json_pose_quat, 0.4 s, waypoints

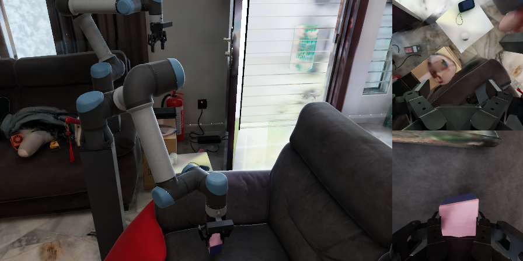R 458 -735 539, 0 0 -100, -100 0 0, 42. L 336 245 1064, 1 -1 -100, -65 -76 0, 85. Camera 238 -1575 1467, 15 88 -46, 98 -17 0
{"right": {"position": [0.458, -0.735, 0.539], "rotation": [0.001, 0.708, -0.706, 0.000], "gripper": 0.042}, "left": {"position": [0.336, 0.245, 1.064], "rotation": [0.004, 0.938, -0.347, 0.008], "gripper": 0.085}}

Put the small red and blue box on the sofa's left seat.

{"right": {"position": [0.458, -0.735, 0.520], "rotation": [0.000, 0.708, -0.706, 0.000], "gripper": 0.002}, "left": {"position": [0.335, 0.245, 1.064]}}
